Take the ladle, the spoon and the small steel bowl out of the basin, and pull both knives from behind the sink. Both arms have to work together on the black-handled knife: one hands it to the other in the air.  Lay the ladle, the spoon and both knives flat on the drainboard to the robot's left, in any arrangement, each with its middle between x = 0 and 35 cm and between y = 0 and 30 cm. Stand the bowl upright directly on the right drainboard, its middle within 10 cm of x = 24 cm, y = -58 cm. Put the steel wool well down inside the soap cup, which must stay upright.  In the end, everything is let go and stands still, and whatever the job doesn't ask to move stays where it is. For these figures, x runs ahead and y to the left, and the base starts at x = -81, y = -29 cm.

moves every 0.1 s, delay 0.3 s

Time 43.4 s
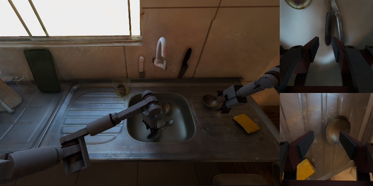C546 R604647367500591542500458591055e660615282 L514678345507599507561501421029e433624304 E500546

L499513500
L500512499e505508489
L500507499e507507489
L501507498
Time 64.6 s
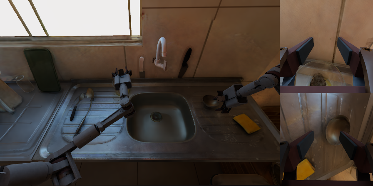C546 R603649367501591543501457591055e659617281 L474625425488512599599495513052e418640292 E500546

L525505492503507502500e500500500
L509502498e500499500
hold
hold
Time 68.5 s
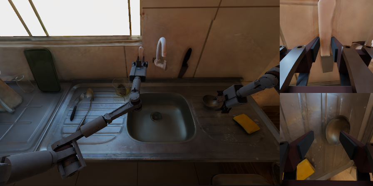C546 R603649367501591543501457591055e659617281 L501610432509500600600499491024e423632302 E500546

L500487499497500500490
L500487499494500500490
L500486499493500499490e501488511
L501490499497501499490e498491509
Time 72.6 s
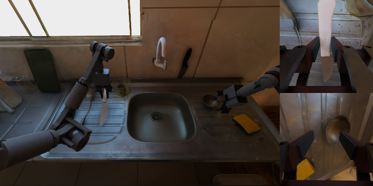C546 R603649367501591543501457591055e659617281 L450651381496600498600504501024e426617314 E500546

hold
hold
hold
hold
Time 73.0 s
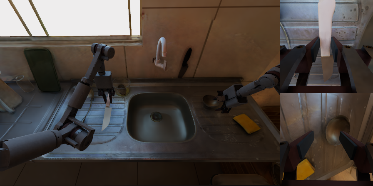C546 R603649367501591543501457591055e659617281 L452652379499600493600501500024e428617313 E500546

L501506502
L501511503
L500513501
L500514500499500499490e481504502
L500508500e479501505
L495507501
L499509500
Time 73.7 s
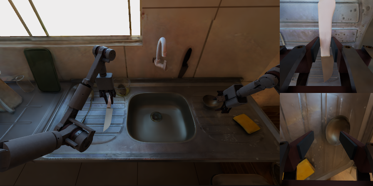C546 R603649367501591543501457591055e659617281 L455657379501600493600499500024e427618313 E500546

L500508500
L500506500e486500502
L500504500e484499504
L498502500500500501521
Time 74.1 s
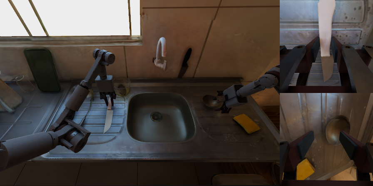C546 R603649367501591543501457591055e659617281 L454660379500600493600500500024e422618313 E500546

L499500500500500500521
L499500500500500500518
hold
hold
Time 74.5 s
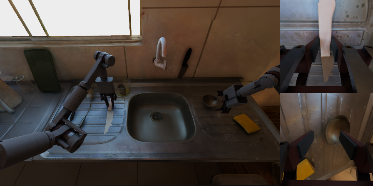C546 R603649367501591543501457591055e659617281 L454662379500600492600500500033e419619314 E500546

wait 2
L500494501
L500488500
L501485500
L501486501e491492507
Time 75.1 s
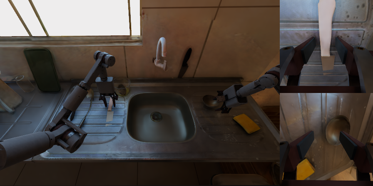C546 R603649367501591543501457591055e659617281 L454662379500600492600500500043e419618314 E500546

L500486501501500500513e489491508
L497486501501500501513
L499492501500500500508
L500497501
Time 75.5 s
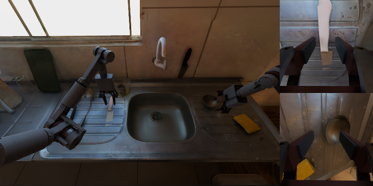C546 R603649367501591543501457591055e659617281 L454656379500600492600500500046e418616316 E500546

hold
hold
hold
R496498504502501501500e498502501
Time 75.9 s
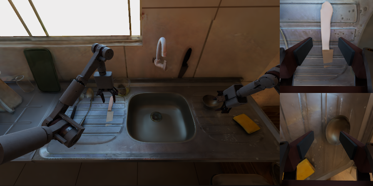C546 R603649367501591543501457591055e658617281 L454653379500600493600500500055e417614317 E500546

R486495516506504505500e492507503
R474491531510507510500e483514505
R463486542514510514500e474520507
R455478549518513519500e466525507
R450471553520515524500e458530505
R452466552520517527500e451532502
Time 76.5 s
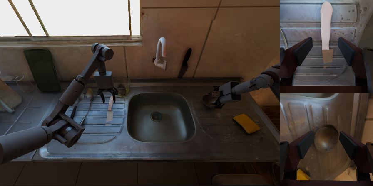C546 R595645377495584554513447584055e653621282 L454653379500600493600500500055e417614317 E500546

R457460550520518530500e446532499
R464458544520517532500e442531494
R473459537519517533500e439530488
R483464528517516532500e438526484
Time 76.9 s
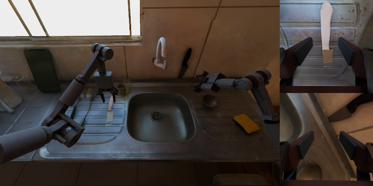C546 R574627404485555582560439552055e632635283 L454653379500600493600500500055e417614317 E500546

R490468520516515529500e439522482
R498477513514514527500e442518479
R500484507512511524500e448513479
R502489503510509520500e454508480
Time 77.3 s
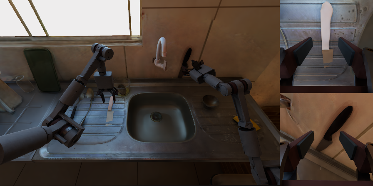C546 R567611417488525596590462521055e610645279 L454653379500600493600500500055e417614317 E500546

R503495500507507516500e462505483
R502498498505505511500e473503487
R501500498503503506500e484501492
Re494500497
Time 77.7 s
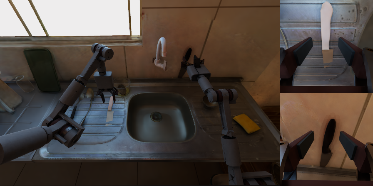C546 R569603421501504600600495499055e589651270 L454653379500600493600500500055e417614317 E500546

hold
hold
hold
hold
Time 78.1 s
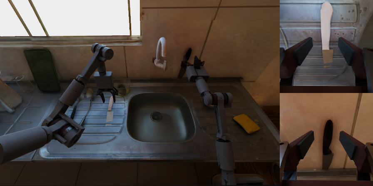C546 R569603420504501600600501496055e583651268 L454653379500600493600500500055e417614317 E500546

R502499506
R503499511
R503499513
R504498513
R503498512
R501499513
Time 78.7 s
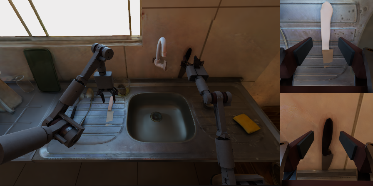C546 R570604423504502600600501496055e583651269 L454653379500600493600500500055e417614317 E500546

R500499513
R500499513
R500499509
R501499506
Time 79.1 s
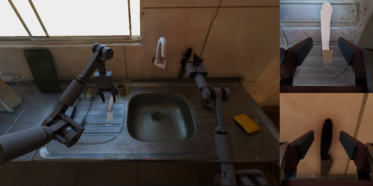C546 R570604428504502600600501496055e584649274 L454653379500600493600500500055e417614317 E500546

R501499503499500500460
R500499501499500500460
R500499500500500500460
R500500500500500500473
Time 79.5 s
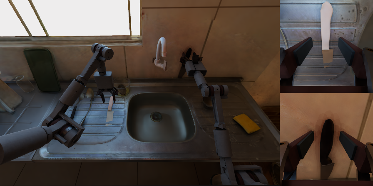C546 R571604432504502600600501496044e584648277 L454653379500600493600500500055e417614317 E500546

R500499500500500499473
R500499500500500499473
R500494499
R500488499
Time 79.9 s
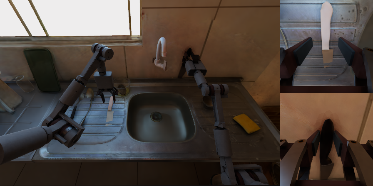C546 R571604432504502600600501496028e584647277 L454653379500600493600500500055e417614317 E500546

R500486499
R500485499
R500485499
R500484499
R500485499
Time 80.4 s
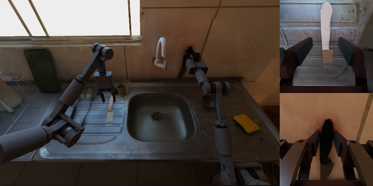C546 R571600432504503600600500496028e584647279 L454653379500600493600500500055e417614317 E500546

R500484499
R500484500
R500485500
R500485499
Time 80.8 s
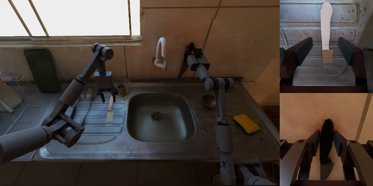C546 R571595432504503600600500496028e584645282 L454653379500600493600500500055e417614317 E500546

R499485499
R499484499499500500490
R500484498498500500490
R500484498495500500490
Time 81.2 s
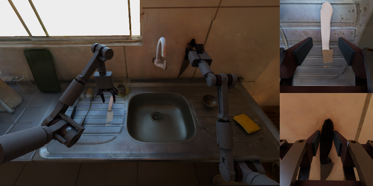C546 R571589431504503600600500496028e584643285 L454653379500600493600500500055e417614317 E500546

R500485499493500500490
R500488500497500500490
R499495500
hold
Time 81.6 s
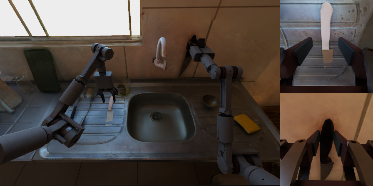C546 R571583431504512599600500496028e582640290 L454653379500600493600500500055e417614317 E500546

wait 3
R501500499499499502490e500499501
R502504498497498507490e498498502
R503507496494497512490e496496503
R501510493491496517490e493494505
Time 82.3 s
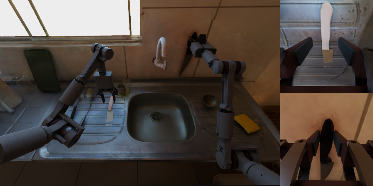C546 R571581431503512599600501496028e582638293 L454653379500600493600500500055e417614317 E500546

R498511490489494522490e491493506
R492508484488491526490e489492507
R486503477488488529490e488491507
R481497469489485530490e487490507
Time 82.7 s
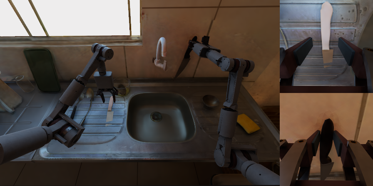C546 R571586428494523597598522501028e579636294 L454653379500600493600500500055e417614317 E500546

R478489461490482530490e487489507
R478481453491480529490e487488508
R481473445494478527490e487487508
R485469439498477525490e487488507
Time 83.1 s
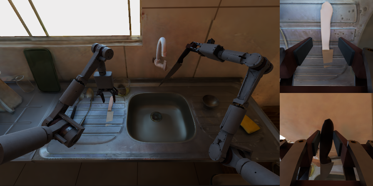C546 R563586416462531587577562512028e574633297 L454653379500600493600500500055e417614317 E500546

R492469434500477523490e487489506
R499471431502478519490e489489506
R503477432505480515490e490490505
R508482434507482514490e490491504
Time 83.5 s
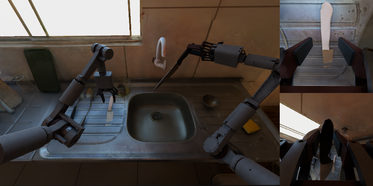C546 R555573386421510561534589529028e568627301 L454653379500600493600500500055e417614317 E500546

R509490441507485510490e491492503
R509495450507488507490e493492503
R508500459506490505490e494494503
R506502471505493503490e496496502
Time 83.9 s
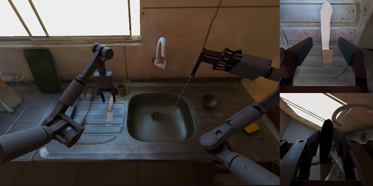C546 R557565356407488536506590544028e564623303 L454653379500600493600500500055e417614317 E500546

R503501485503497502490e497498501
R501500495e498499500
hold
hold
